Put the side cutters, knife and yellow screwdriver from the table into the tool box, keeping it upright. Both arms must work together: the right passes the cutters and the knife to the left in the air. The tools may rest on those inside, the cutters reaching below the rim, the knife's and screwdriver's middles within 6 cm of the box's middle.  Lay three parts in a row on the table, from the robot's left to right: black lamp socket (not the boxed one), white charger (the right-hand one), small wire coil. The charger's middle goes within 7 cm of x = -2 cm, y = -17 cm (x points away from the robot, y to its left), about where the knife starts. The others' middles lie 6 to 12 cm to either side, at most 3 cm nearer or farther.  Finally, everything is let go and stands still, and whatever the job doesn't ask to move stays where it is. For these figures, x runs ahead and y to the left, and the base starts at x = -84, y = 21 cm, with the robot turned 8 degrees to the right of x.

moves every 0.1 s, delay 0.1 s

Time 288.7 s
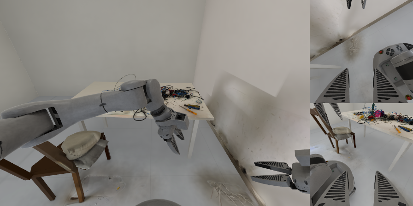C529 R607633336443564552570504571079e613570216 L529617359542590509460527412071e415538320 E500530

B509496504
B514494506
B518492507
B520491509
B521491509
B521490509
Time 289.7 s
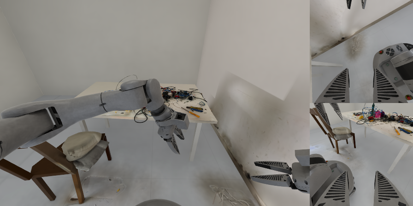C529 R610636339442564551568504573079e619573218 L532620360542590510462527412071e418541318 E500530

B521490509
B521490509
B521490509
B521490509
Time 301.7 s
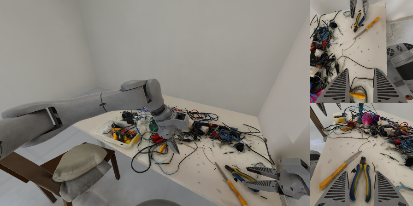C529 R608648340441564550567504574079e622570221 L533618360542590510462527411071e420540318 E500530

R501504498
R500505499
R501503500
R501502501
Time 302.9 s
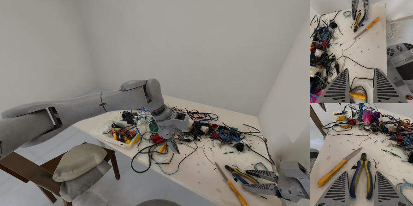C529 R608652340441563550567504574079e624569222 L533618360542590510462527411071e420540318 E500530

R501503500
R500500500
hold
hold
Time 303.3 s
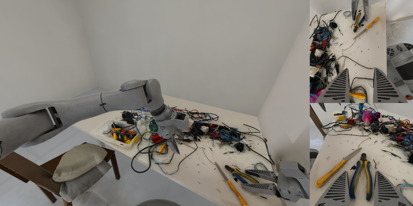C529 R608652340441563550567504574079e623569222 L533618360542590510462527411071e420540318 E500530

hold
hold
hold
hold
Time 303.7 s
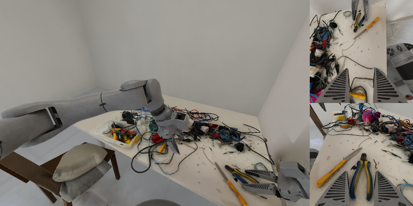C529 R608652340441564550567504574079e624569222 L533618360542590510462527411071e420540318 E500530

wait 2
R500500500500500501460
R500500500500500501460
R499501500500500500460
R499501500500500500460
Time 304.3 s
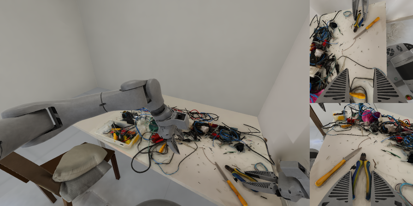C529 R608652340441564550567504574056e624569222 L533618360542590510462527411071e420540318 E500530

R499501499500500500460
R499501499500500500460
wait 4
R499490499
R498479499
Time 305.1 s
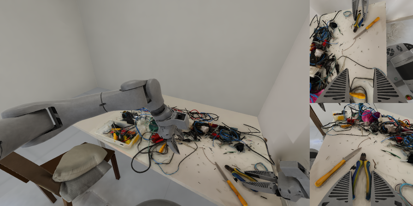C529 R608652340441564550567504574056e624569221 L533618360542590510462527411071e420540318 E500530

R484467503502497500490
R469462504502494499490
R453472508504491497490
R442485511505489496490
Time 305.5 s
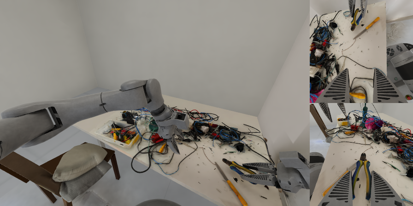C529 R600639342440563549563500578056e625565220 L533618360542590510462527411071e420540318 E500530

R437491513506488495490
R437491515506488495490
R437490516507488495490
R438489517507488494490e506502524
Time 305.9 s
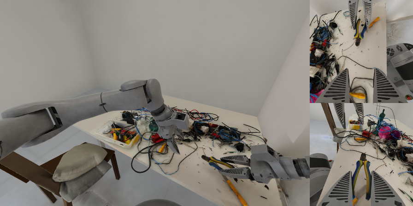C529 R575636347436564543549490586056e627563223 L533618360542590510462527411071e420540318 E500530

R441489517507488495490e506502529
R444486519507489495490
R458488516506492496490
R469489512505494497490e502504522
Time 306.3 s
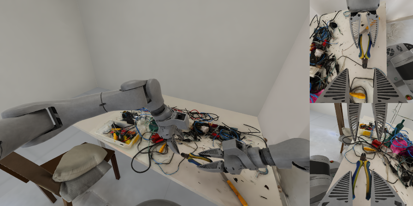C529 R550634352434565538533480592056e630563234 L533618360542590510462527411071e420540318 E500530

R485493508503497498490e498507511
R496492507
R499497502
hold
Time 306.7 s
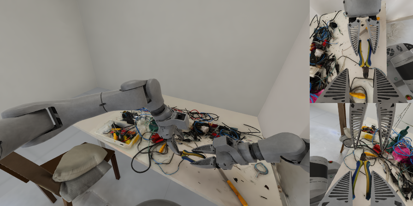C529 R546632354434565538530477592056e630564238 L533618360542590510462527411071e420540318 E500530

R500498501
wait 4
L503509497500499500500
L507518494
L510527491499499500500
L512530492e511508503
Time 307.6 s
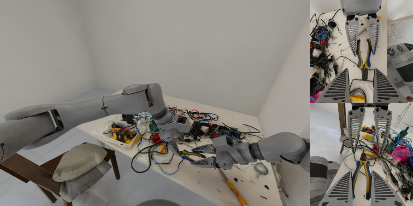C529 R546632354434565538530477592056e630564238 L536624358542590511463528411071e422542318 E500530

L510527496499498501500e511504503
L508519501
L505510501500499500460
L501505500500500500460
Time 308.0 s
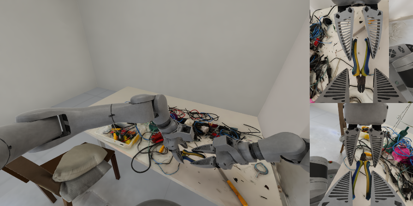C529 R546632354434565538530477592056e630564238 L539633357541590511465527410051e425545319 E500530

L500501500500500500460
L500501499500500500460
L500501499500500500460
L500501499500500500460
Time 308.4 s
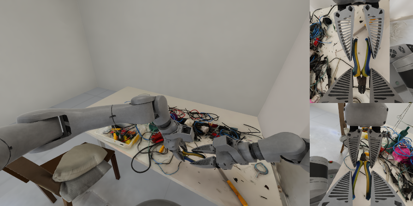C529 R546632353434565538530477592055e630564238 L539633358541590511465527410047e425545319 E500530

hold
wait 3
R500500501500500501520
R500500501500500501520
R499500500500500500519
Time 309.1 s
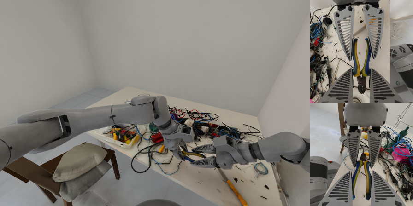C529 R546632354434565538530476592063e630564238 L539633358541590511465527411047e425545319 E500530

R498502497
R499502497
R500502498
R500502498
R505502496 L489496505
R511502493 L479492509
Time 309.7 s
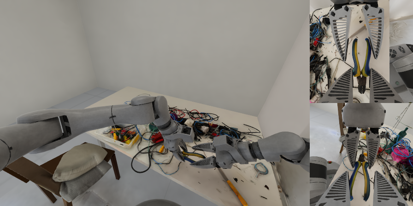C529 R547632353434565538530477592074e630564237 L538633357541591510465526410047e422545317 E500530

R519500491500502501467 L463486518500494497490
R524501487500503501467 L451483523500489495490
R529503482498508502485 L443489525500484494490
R531504479497512503500e482509455 L443493523500480493490
